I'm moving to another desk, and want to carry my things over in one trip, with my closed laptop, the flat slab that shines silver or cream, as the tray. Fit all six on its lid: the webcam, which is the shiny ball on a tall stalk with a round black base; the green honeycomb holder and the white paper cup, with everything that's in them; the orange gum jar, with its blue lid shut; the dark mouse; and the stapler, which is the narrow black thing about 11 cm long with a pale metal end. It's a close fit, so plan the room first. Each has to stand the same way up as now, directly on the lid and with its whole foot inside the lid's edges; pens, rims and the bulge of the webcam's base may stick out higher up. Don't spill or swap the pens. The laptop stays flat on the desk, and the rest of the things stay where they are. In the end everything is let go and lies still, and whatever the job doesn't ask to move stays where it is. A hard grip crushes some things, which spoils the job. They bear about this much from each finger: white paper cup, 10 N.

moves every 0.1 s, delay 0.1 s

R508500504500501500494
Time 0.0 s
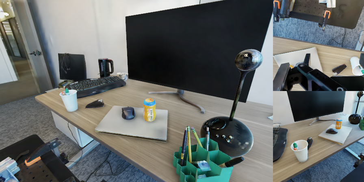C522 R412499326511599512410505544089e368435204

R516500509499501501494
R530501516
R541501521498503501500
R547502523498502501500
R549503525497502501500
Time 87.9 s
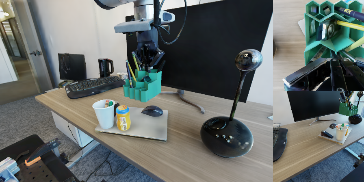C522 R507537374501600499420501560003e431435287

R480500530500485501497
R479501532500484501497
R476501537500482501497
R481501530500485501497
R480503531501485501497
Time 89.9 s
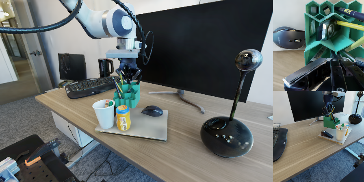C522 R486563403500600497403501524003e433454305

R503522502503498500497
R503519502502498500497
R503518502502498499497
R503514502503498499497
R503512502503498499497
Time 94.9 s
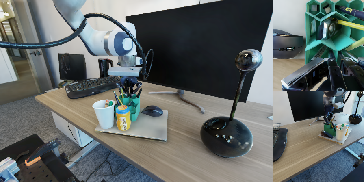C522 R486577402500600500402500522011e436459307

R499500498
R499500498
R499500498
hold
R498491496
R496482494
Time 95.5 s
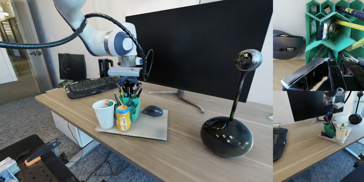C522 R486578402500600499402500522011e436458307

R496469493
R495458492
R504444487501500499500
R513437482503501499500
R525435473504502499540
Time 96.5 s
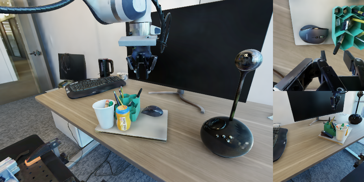C522 R507542391503600508403501526048e436443294

R532448459506502499539
R534449459507502499530
R535450459507503498521
R537451459507503498513
R539454459507503498500
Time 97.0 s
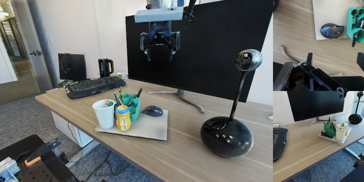C522 R523523378506598517404501529086e437437284

R542455459507503498500
R541465463506502498500
R539473468506502498500
R536481472506502498500
R524488481504502499500
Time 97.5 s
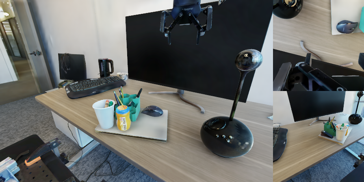C522 R540510365509597525405501532086e438435277

R526492481504502499500
R529494480504502498500
R536494477505502498500
R531497482504502498500
R534499481505502498500
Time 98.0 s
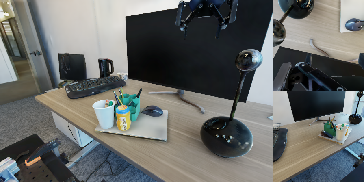C522 R550507356511595529406500535086e441435274

R535501481505502498500
R540501478506502497500
R534501483505502497500
R534502483505502497500
R532502486505502497500
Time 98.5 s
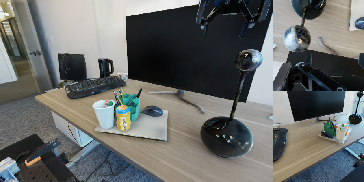C522 R561507348512593534407499536086e446438271

R531502487505502496500
R529502488504502496500
R526502490504502496500
R521502495503502497500
R518502497503502497500
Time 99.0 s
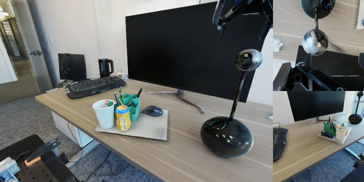C522 R568508343514592537407499537086e450441270

R517501498502502497500
R516501497502501497500
R516501496502501497500
R516502495503501497500
R516502495503502497500
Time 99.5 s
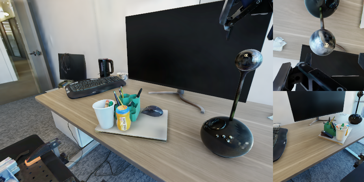C522 R572508341515591538407499538086e451442269

R513502496502502498500
R511501498502502498500
R509501501502501498500
R507500501
R507500501
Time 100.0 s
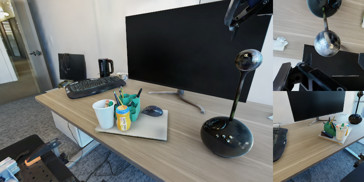C522 R574509340515591539408499538086e453443269

R506500501
R506501501
R504501501
R502501501
hold
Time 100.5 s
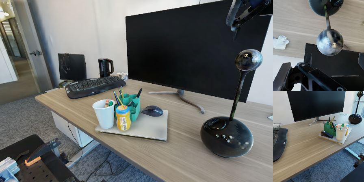C522 R575509340517590540408500539086e453444269

hold
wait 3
R503507502499501500500
R507515506
R510526509499502500500
R511535511
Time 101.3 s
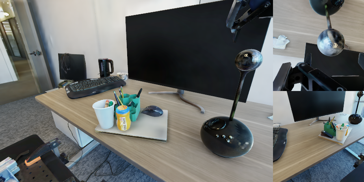C522 R576511341517590540408500539086e454445270

R510536511
R508532511
R503524507
R498516504
R497508502
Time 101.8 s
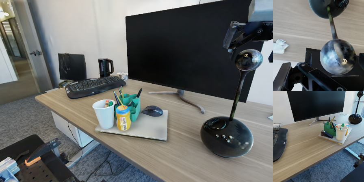C522 R578523344517590540409499540086e457450271

R496504501
R495502500
R495502500
R495502500499501499460
R495501500499501500460
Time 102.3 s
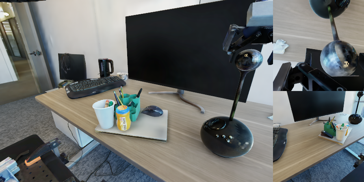C522 R578524344518590540409500541083e457450271

R495500498499501500460
R496498497499501500460
R497497496499501500460
R498497496499501500460
R499497497499501500460
